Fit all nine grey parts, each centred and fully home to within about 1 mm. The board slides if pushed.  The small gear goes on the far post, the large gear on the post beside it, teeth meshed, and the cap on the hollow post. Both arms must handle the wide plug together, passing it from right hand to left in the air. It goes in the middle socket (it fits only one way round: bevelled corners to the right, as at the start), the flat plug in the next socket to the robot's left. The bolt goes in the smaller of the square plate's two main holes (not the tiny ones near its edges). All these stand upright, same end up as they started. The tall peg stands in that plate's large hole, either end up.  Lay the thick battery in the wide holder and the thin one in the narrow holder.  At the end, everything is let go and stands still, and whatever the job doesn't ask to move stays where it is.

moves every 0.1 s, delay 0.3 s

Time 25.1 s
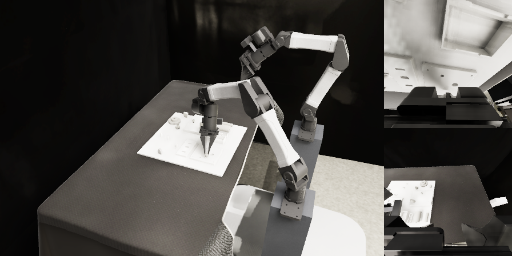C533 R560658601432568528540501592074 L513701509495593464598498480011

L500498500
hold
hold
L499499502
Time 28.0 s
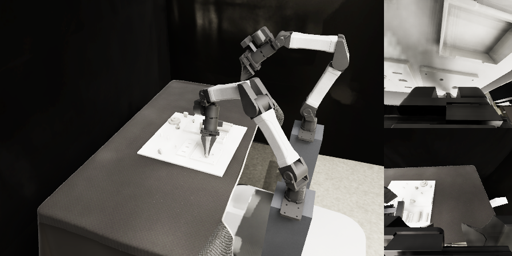C533 R560658601432568528540501592074 L513703509492591460598499480011

L500500500
L500500500500500500490
hold
hold
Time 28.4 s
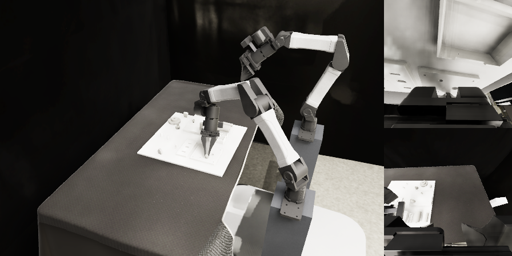C533 R560658601432568528540501592074 L513703509492591458598500480011

hold
L500499500
L500499500500500500522
L500499500500500500522
L500499500500500500521
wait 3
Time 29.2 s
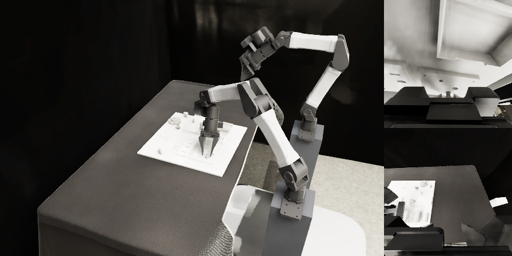C533 R560658601432568528540501592074 L513703509492591458598500480034

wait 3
L500490500503497501500
L500482500505493502500
L501474501508490503500
L500466502511487504500
L499468501514484506500
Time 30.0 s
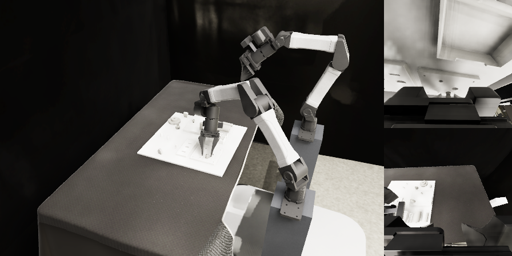C533 R560658601432568528540501592074 L513703509492591458598500481033

L499472500516482507500
L500479500518481507500
L501486502519480507500
L502491502519479507500
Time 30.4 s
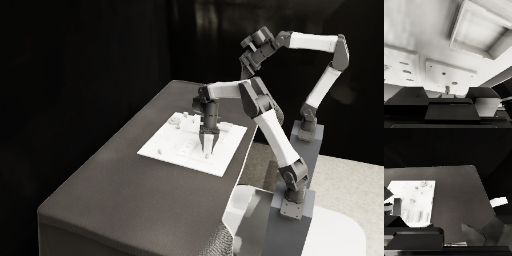C533 R560658601432568528540501592074 L513698509494593465600504494033

L500492504519479507500
L499492505520479508500
L498491506521478509500
L498490506521478509500
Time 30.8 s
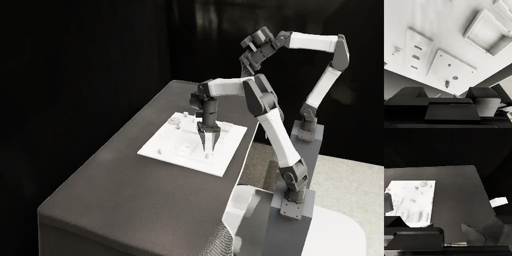C533 R560658601432568528540501592074 L515696507495597476599508514033

L496490507521478510500
L495490508521478510500
L495490508520479510500
L495490508520479509500
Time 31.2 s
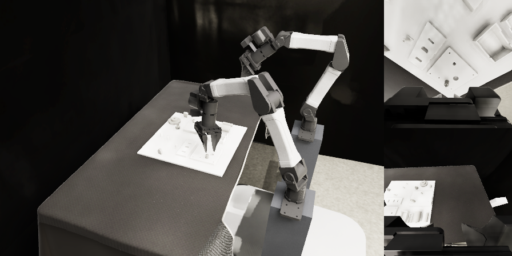C533 R560658601432568528540501592074 L516696506493599488594510533033

L494490508521479509500
L494490507521478510500
L493490507521478510500
L493489509520479510500
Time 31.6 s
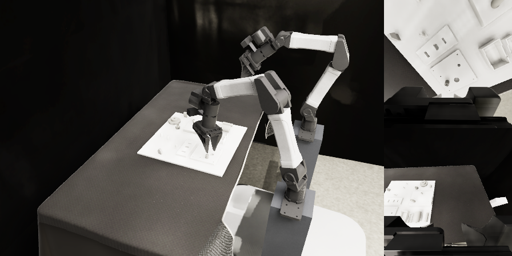C533 R560658601432568528540501592074 L517695506487599503583509556033

L491489510521479510500
L491492509517484509500
L492495507513488507500
L492497507510492506500
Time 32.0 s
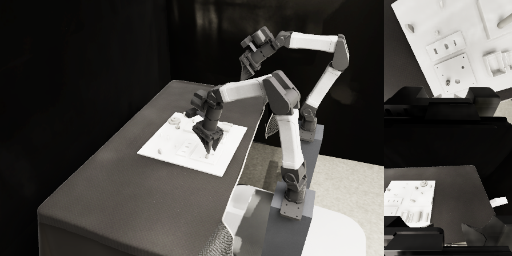C533 R560658601432568528540501592074 L517696505479597513569505573033

L493497506508495505500
L494494504506497504500
L494490503505498504500
L494489503505499504500
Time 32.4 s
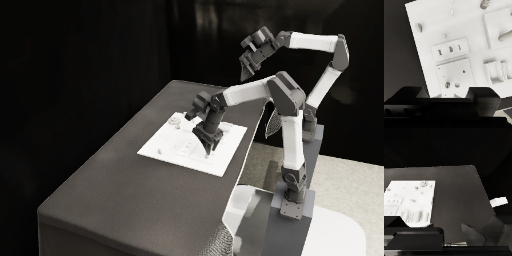C533 R560658601432568528540501592074 L517698506475595518561502579033

L495489502504499504500
L495489502504499504500
L496490501503499503500
L498495501
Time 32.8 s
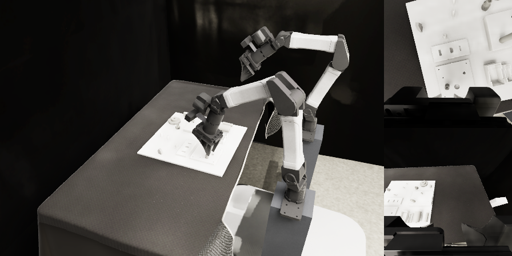C533 R560658601432568528540501592074 L517698506473594519560501580033

hold
hold
L501502499
L501502499
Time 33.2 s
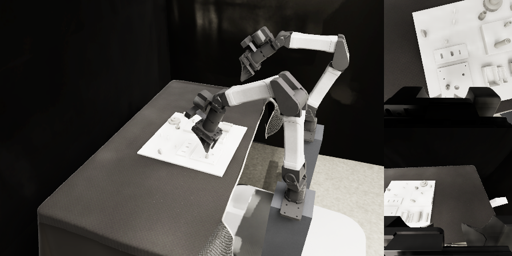C533 R560658601432568528540501592074 L515695507470593522559500580033

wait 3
L498508501
L496513502
L495517503
L495516503
L495517502
L496515502
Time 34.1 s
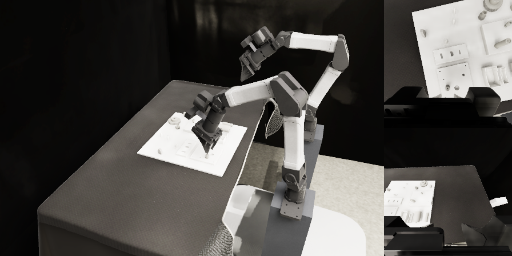C533 R560658601432568528540501592074 L515697507470593522559500581033

L496515502
L496515502
L497515502
L497515502
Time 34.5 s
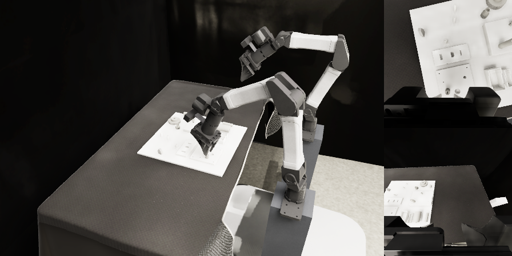C533 R560658601432568528540501592074 L514700508470593522559500581033

L498512501
L498509501
L499507500
L499507500
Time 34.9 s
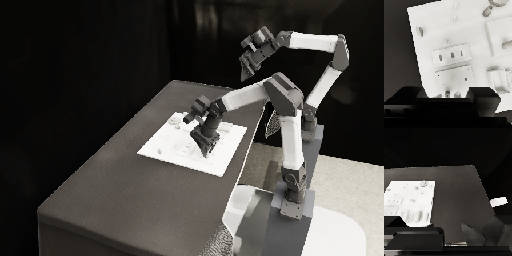C533 R560658601432568528540501592074 L513702508470593522559500581033

L499507500
L500507500
L500506500
L500503500
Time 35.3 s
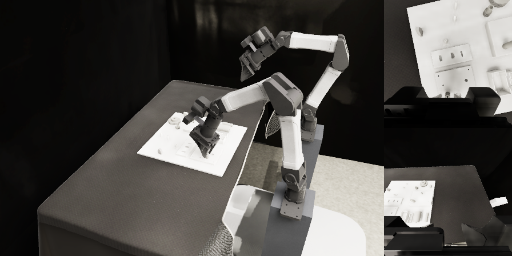C533 R560658601432568528540501592074 L513703508469593522559500581033

hold
hold
hold
L499499500501501500473
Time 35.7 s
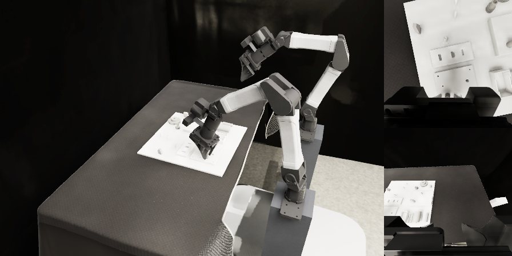C533 R560658601432568528540501592074 L513704508471593522559500581033

L499499500501501500473
L500499500501501500485
L500499500500501500494
L500499500500501500494
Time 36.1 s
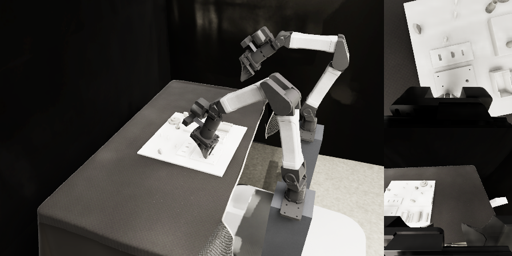C533 R560658601432568528540501592074 L513704508471593522559499581012

L500499500500501500494
hold
hold
hold
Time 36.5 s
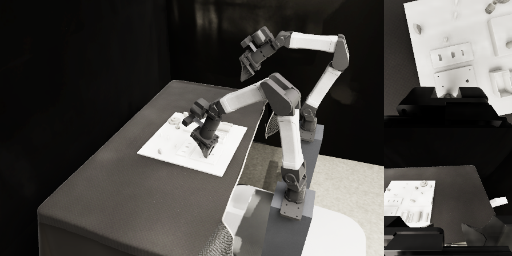C533 R560658601432568528540501592074 L513704508471593522559499580012

hold
L500489500
L500478500
L494469504
L488462508
L477467515503499505490
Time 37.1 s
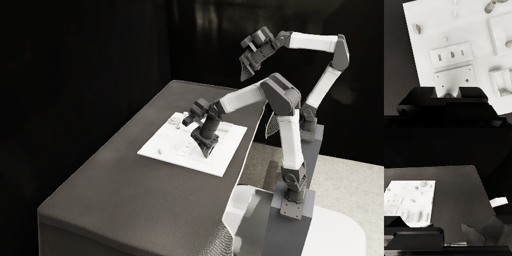C533 R560658601432568528540501592074 L513704508472593522560499580012

L472479518504499506490
L479494513503499504490
L476502515502499504490
L470501519504499505490
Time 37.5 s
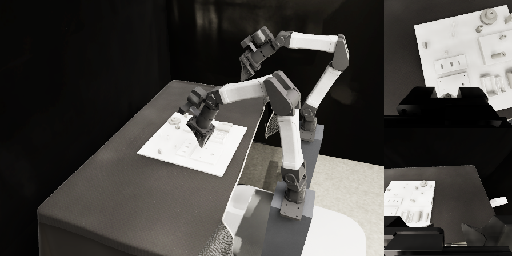C533 R560658601432568528540501592074 L506691513466590527560499580012

L459497526506499508490
L466495521506499508490
L467495521506499509490
L469497520506499509490
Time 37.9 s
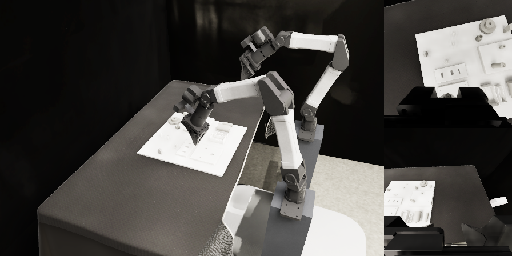C533 R560658601432568528540501592074 L500693517464589527560499580012

L466498522507499509490
L473498517506499507490
L477500515504499506490
L480501513503499504490
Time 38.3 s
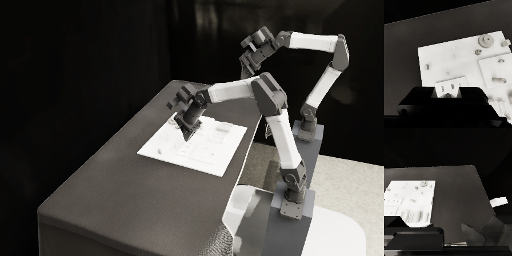C533 R560658601432568528540501592074 L490693523457584532560500580012

L480503513503499504490
L486503510502499503490
L491505506
L493505505
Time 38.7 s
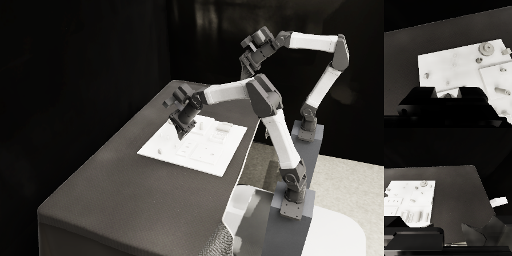C533 R560658601432568528540501592074 L485695527454582535560500580012

L493506505
L494509504
L495511504
L496513503
